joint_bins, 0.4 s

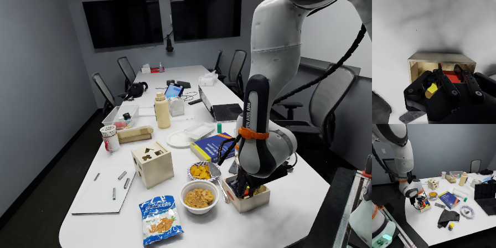R joints 6 30 2 -156 16 187 16, 354 25 37, 0 0 -100, 43 90 0, 38. Camera 91 546 618, 66 -62 -42, -71 -70 -9

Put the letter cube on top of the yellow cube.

128 130 128 129 128 129 128 1
